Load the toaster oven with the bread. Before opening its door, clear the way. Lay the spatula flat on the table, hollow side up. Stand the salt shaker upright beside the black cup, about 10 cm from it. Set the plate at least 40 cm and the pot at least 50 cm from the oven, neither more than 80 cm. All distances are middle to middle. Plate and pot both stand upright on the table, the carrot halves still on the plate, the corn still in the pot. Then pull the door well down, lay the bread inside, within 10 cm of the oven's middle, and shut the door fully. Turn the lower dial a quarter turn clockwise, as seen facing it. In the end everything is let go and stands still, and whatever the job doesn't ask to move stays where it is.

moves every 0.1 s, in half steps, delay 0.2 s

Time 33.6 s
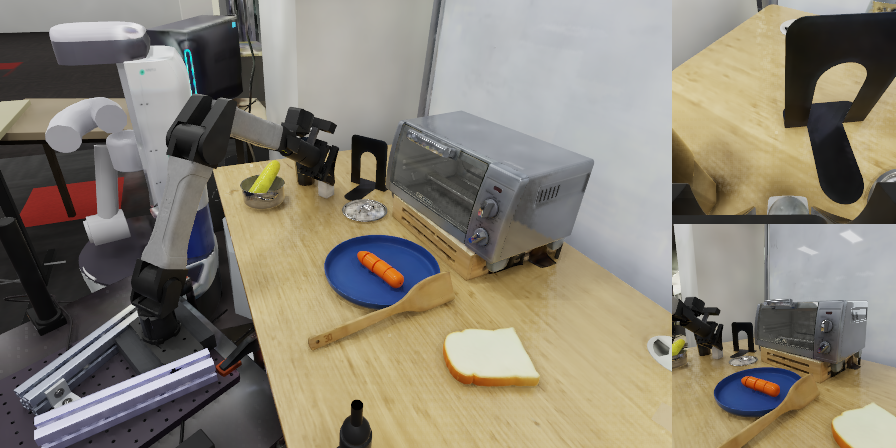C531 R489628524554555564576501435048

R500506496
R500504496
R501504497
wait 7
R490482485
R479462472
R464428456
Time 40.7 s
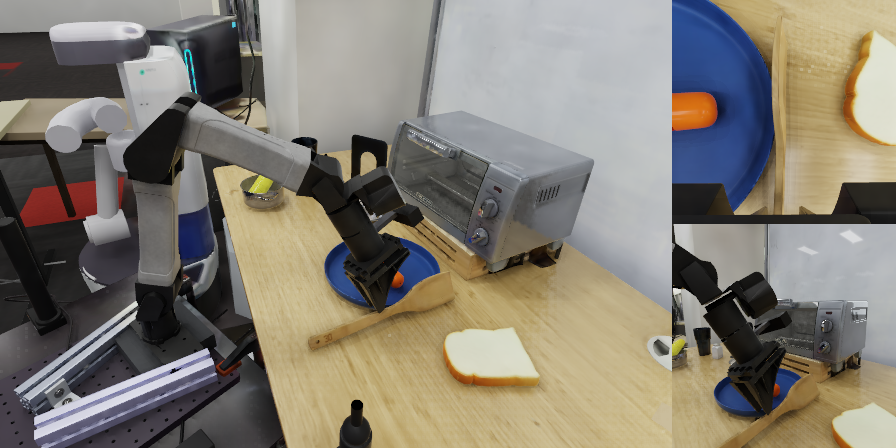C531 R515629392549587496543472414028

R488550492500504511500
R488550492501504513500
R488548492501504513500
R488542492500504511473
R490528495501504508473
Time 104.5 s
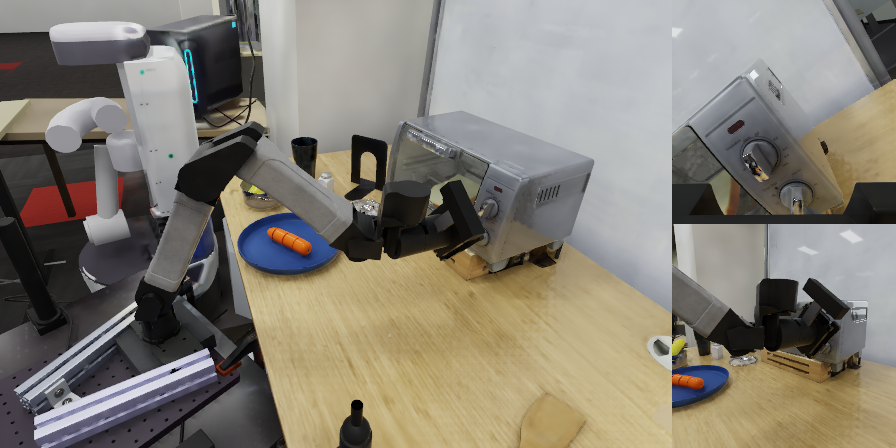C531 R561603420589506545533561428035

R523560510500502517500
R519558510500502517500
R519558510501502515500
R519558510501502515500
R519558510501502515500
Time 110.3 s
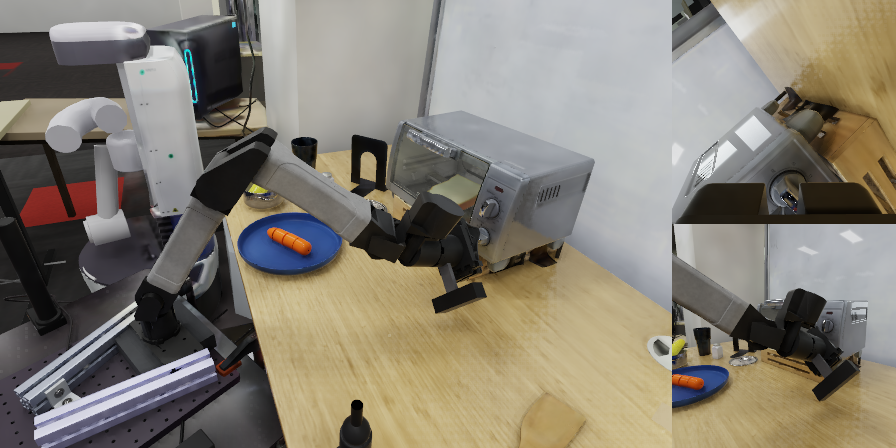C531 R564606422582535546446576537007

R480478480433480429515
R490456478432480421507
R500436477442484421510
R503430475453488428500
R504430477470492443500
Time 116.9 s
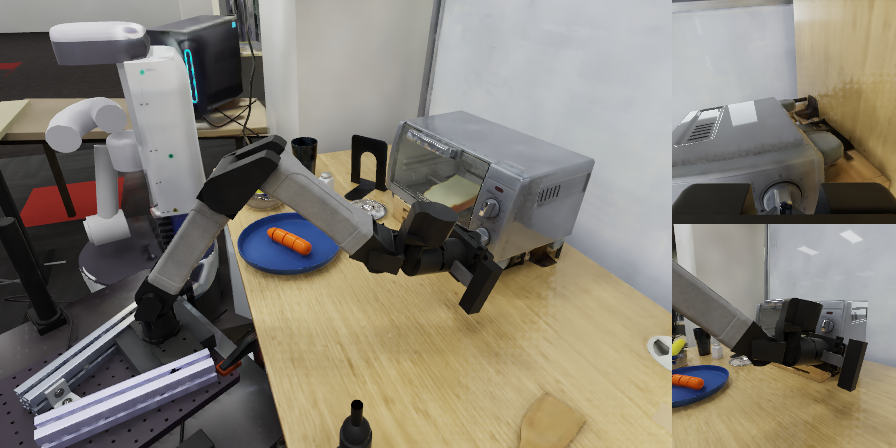C531 R565610422586523545473596501011

R496502500535510536490
R496502500535512536490
R496502500535512536490
R496502500536514538490
R496502500534514538490
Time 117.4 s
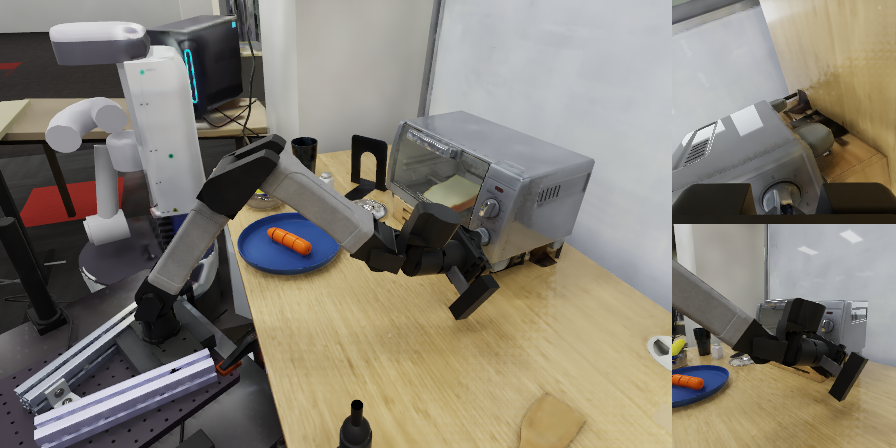C531 R565610422584528546459589520011

R496502501531514535490
R496502501525512533490
R496502501518510525490
R496502501512510519490
R496502501508508514490
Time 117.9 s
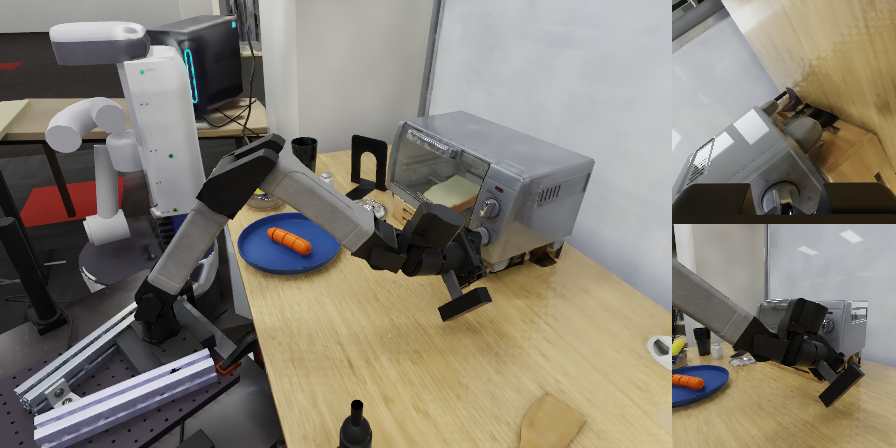C531 R565610422582533548448578536011

R496502501505508513490
R496502501502506512490
R496502501502506512490
R496502501502506512490
R496502501502506510490
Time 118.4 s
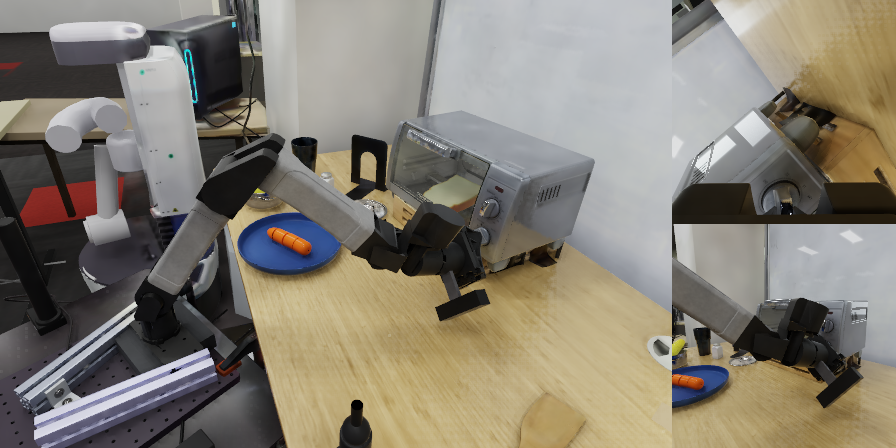C531 R565610422581534548446575538011

R496502501502506510490
R496502501502506510522
R496502501502506510522
R496502501502506510520
R496492501504504505500
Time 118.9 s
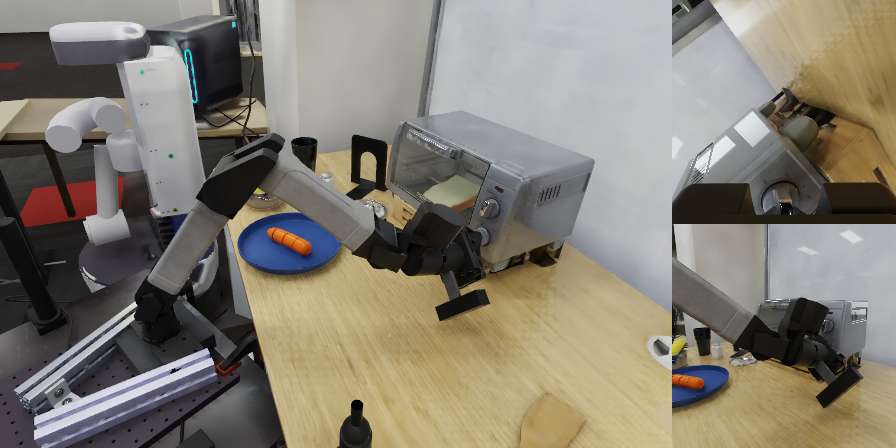C531 R565610422581535548445574538022

R497484497
R497484497
R497482497
R496482500
R482476492
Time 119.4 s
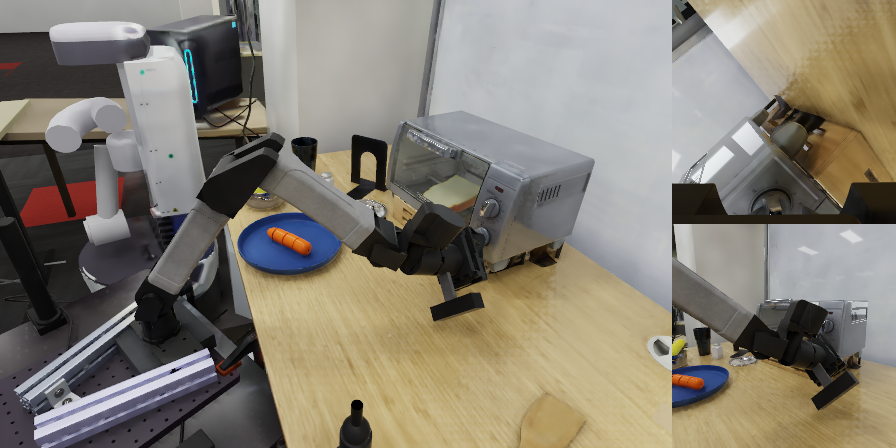C531 R565612422580539546443571541032

R468468482
R454462475
R448462471
R444460459
R440460454
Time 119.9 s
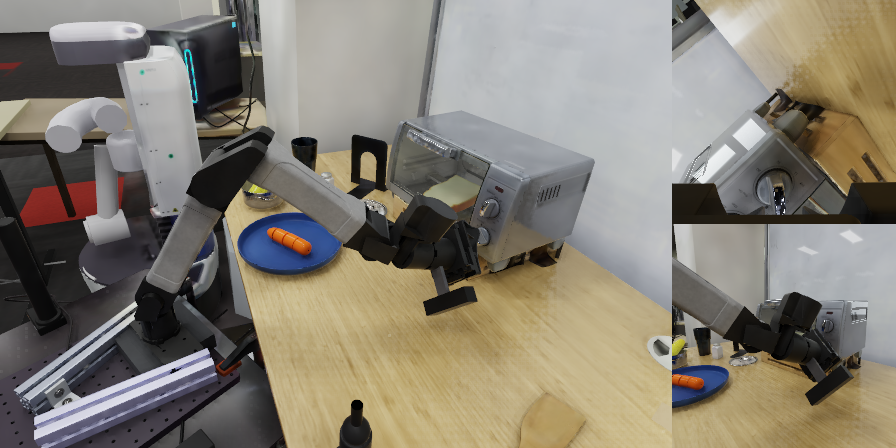C531 R561608422581538546443571541032

R445468463
R454474475498494501500
R469492491498492501500
R476508498499492503500
R482518498499492503500
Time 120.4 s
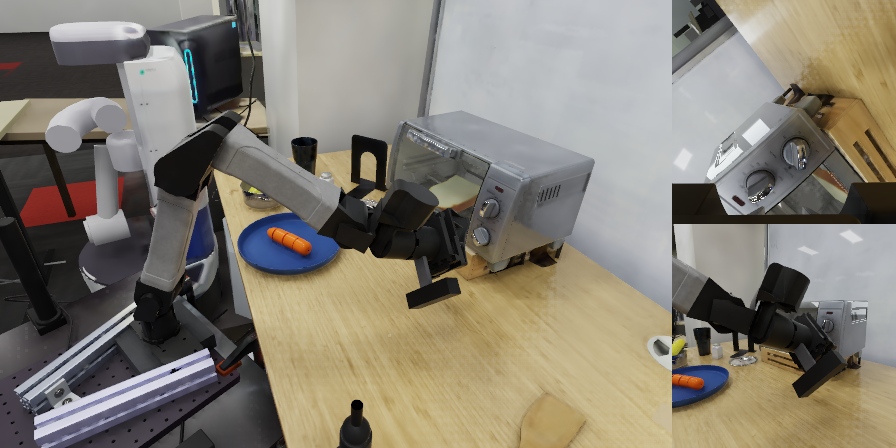C531 R553598415583536543446572543032

R484520497499492503500
R484514497500492500500
R486512497500492500500
R488508496
R494500496
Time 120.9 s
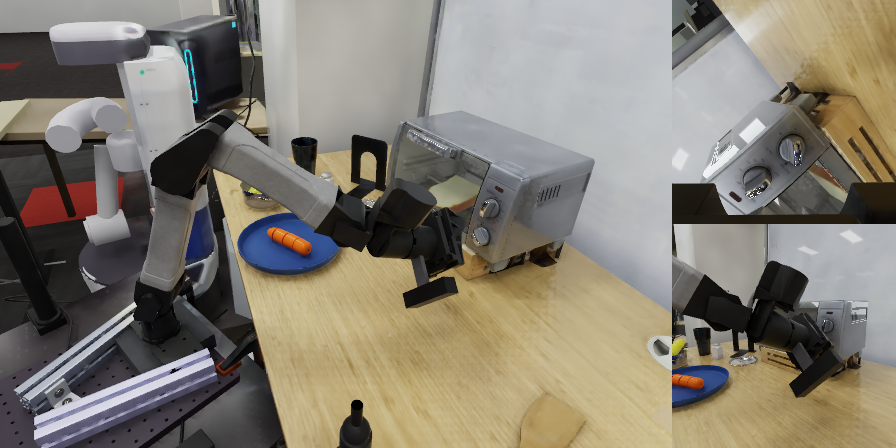C531 R552599415581538544444571542032

hold
hold
R501496502
R503496501
R502496499
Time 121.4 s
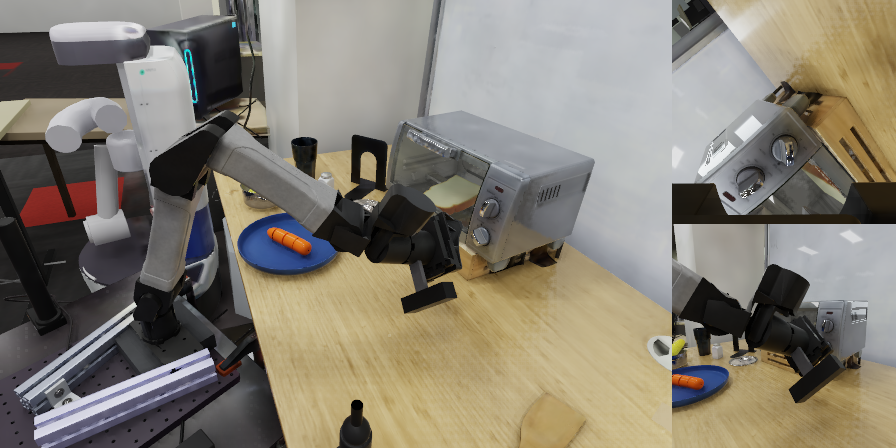C531 R550600414580538546443571541032

R502496499
R502496499
R502496499
R502496499
R502496499
R502496499
R502496499
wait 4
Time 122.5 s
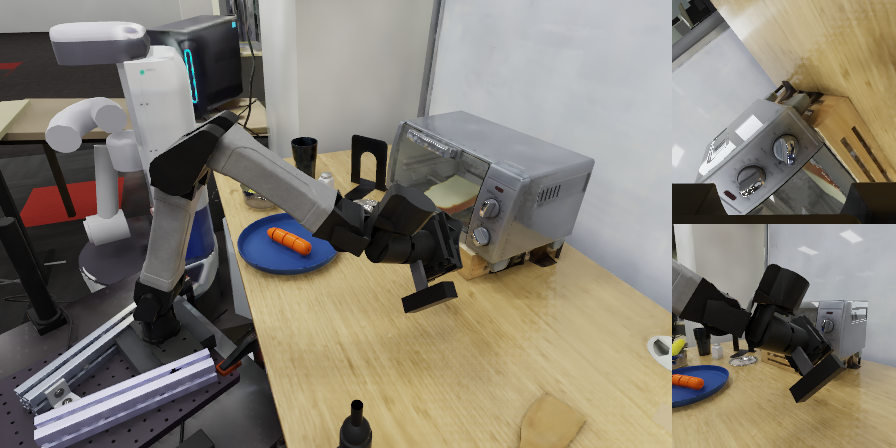C531 R551600414580537546443572540032

hold
hold
hold
hold
hold
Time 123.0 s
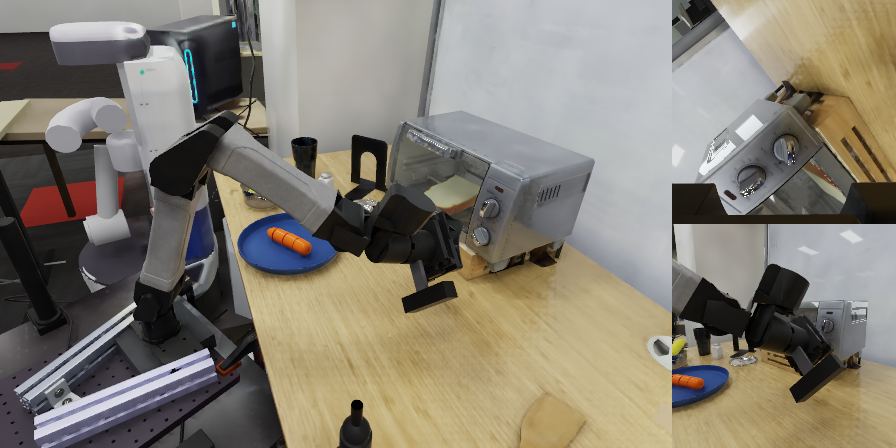C531 R551600414580537546443572540032

hold
hold
hold
hold
hold
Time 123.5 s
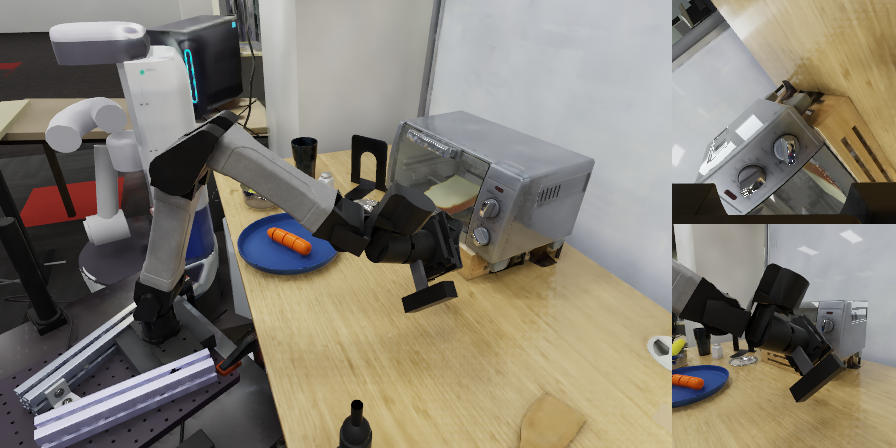C531 R551600414580537546443572540032

done
